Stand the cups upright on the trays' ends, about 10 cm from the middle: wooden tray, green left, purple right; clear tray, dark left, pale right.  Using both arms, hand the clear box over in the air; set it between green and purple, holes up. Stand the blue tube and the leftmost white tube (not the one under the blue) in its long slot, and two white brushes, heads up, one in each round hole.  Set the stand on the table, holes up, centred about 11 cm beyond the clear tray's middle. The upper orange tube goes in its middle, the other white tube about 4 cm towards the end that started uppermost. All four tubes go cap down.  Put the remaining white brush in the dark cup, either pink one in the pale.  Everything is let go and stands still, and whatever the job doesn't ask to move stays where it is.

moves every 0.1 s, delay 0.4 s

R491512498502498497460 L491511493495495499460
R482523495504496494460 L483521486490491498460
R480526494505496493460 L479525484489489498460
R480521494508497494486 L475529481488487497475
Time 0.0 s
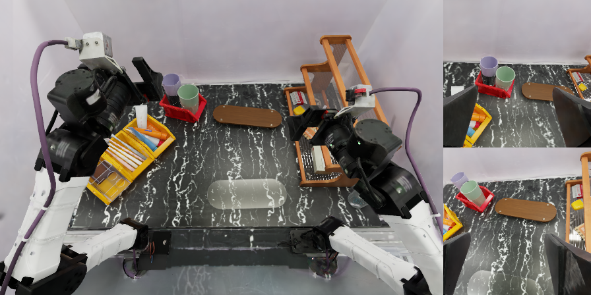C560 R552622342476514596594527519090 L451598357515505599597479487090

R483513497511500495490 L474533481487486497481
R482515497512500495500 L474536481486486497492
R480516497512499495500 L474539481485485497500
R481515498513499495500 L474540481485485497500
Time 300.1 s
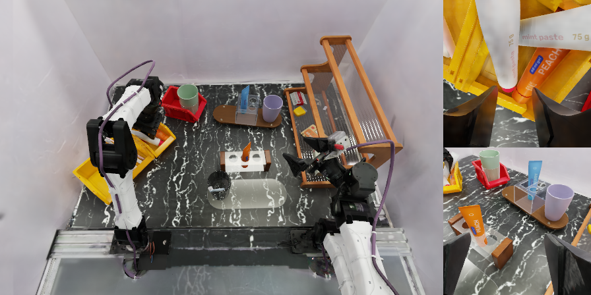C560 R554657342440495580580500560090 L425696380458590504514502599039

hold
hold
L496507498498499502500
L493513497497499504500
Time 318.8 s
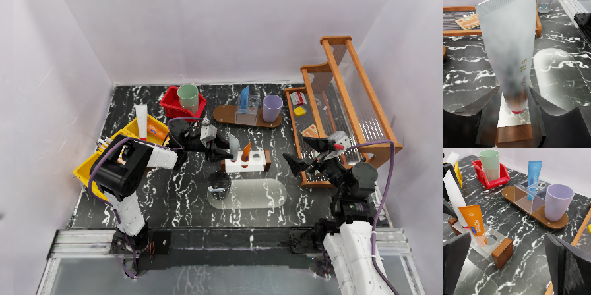C560 R554657342440495580580500560090 L508683350600504493493499400029

L499510502
L499509502
L499509502
L499510502
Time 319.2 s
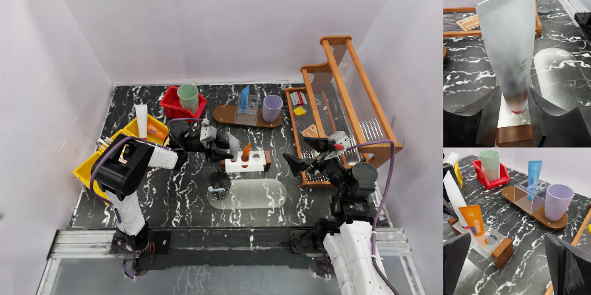C560 R555657342440495580580500560090 L508685350600503493493499400029

L499511502
L499511502
L499508502
L499506501
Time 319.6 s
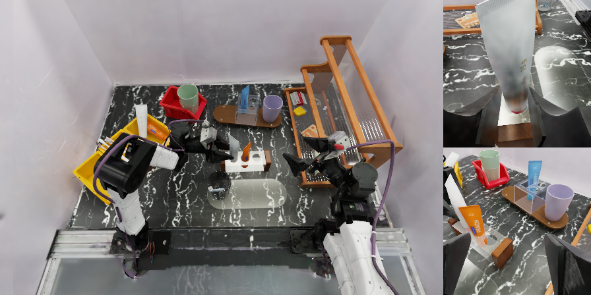C560 R555657342440495580580500560090 L508686350600503493493499400029

L499503501
L499503501
L499503501
L499503502
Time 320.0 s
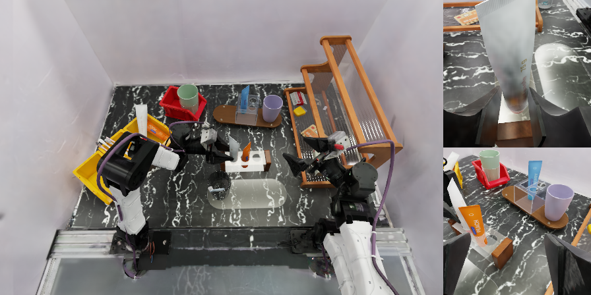C560 R555657342440495580580500560090 L508688350600503493493499400029

L499503502
L499503502
L499504502
L499503502
L499503501
L499502501
hold
L499501501
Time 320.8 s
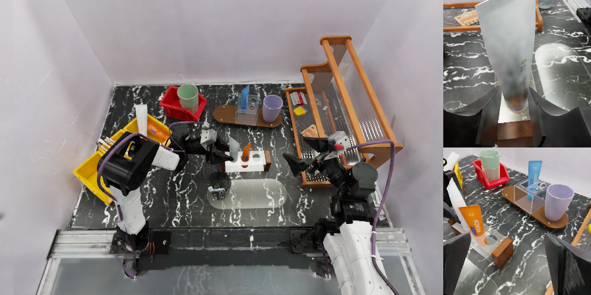C560 R555657342440495580580500560090 L508689350600503493493499400029

L499502501
L499502501
L499502501
L499502501
L499502501
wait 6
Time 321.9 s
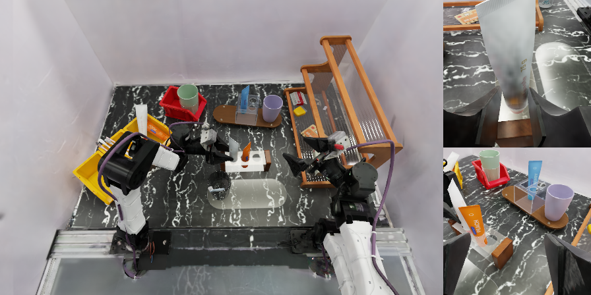C560 R555657342440495580580500560090 L508689350600503493493499400029

L500501500
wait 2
L500500500500500500514
L500500500500500500513
L500500500500500500512
L500500500
hold
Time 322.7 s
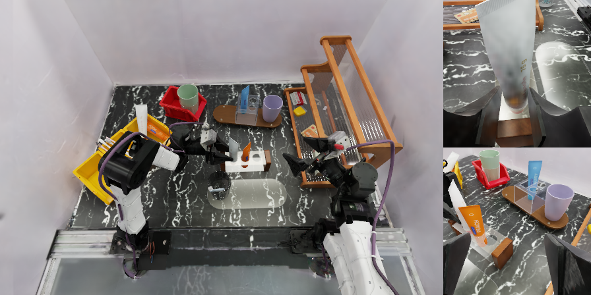C560 R555657342440495580580500560090 L508689350600503493493499400034

hold
hold
hold
hold
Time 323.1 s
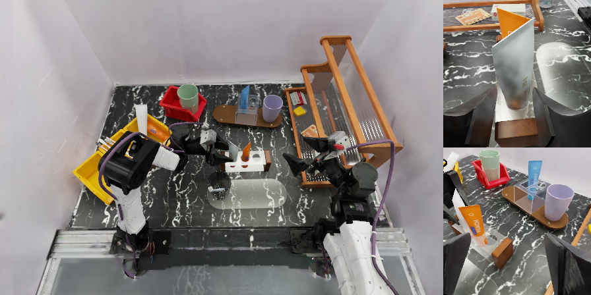C560 R555657342440495580580500560090 L508689350600503493493500400040

L487495501
L474487502
L471486501
L467479499
L467477496500502501500
L473484494
L474489499496497503500
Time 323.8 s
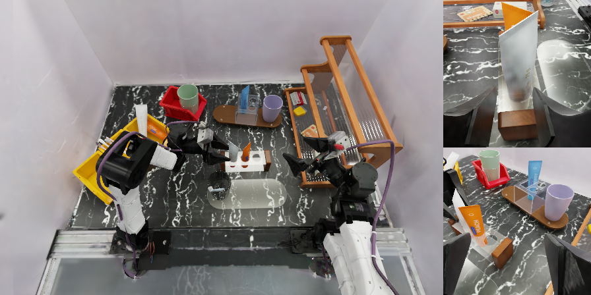C560 R555657342440495580580500560090 L501687353600503496496500400040

L478495502494493505500
L476500508491487508500
L473499513491482510500
L471500518490478511500
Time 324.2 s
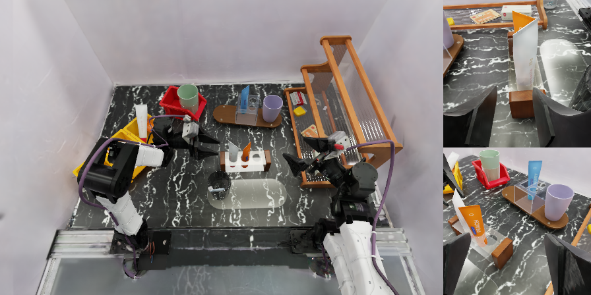C560 R555657342440495580580500560090 L492681354600503498498502400040

L470501522490476512500
L469501525489475513523
L468500527490474513523
L468498526491474513516
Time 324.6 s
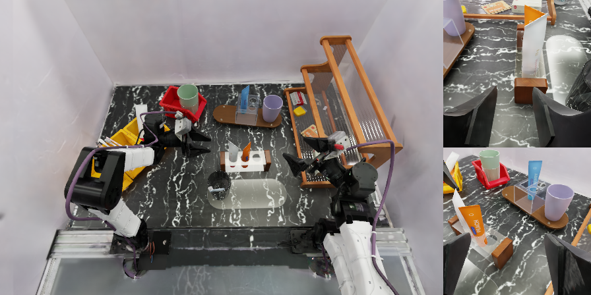C560 R555657342440495580580500560090 L484679357598511513514496401040

L467498525491474513500
L466497525491474513500
L465495527492474513500
L464495526492473513500
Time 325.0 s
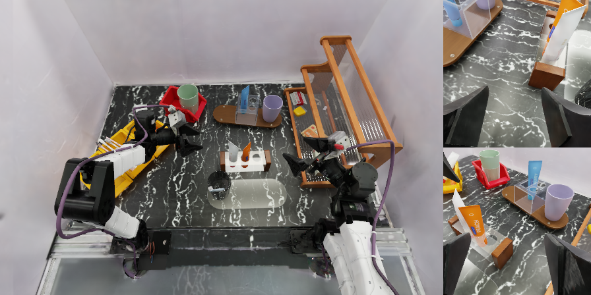C560 R555657342440495580580500560090 L476680363592523532534490407063

L464494525492473513500
L463494524491473512500
L463492525491472512500
L462491525491471511500
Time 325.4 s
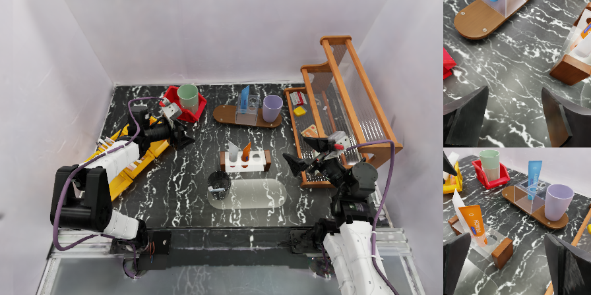C560 R555657342440495580580500560090 L466680370579536549556490418063

L462493524491471511500
L461496523491471511500
L460500523490471511500
L459502523490471511500
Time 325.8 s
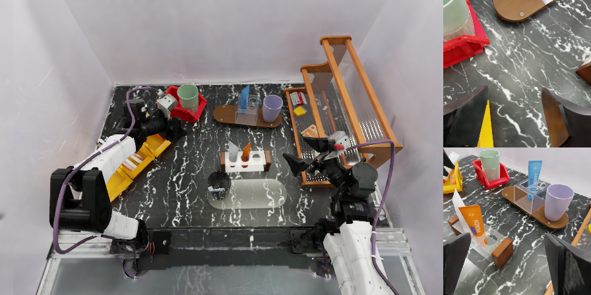C560 R555657342440495580580500560090 L456678378558550564576494436063

L459501523490470511500
L459500522491470511500
L459499522492470512500
L460500521492470512500
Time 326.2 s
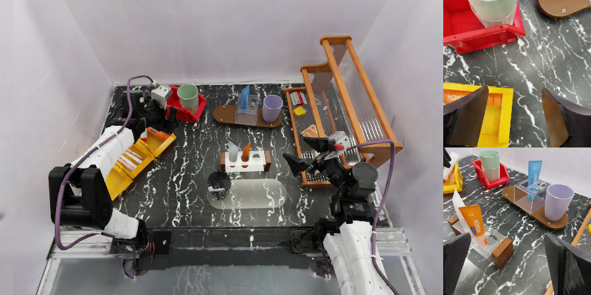C560 R555657342440495580580500560090 L446678385536561571590499456063

L460501520492470512500
L460503519492470512500
L461505518493471511500
L471503511495477509500
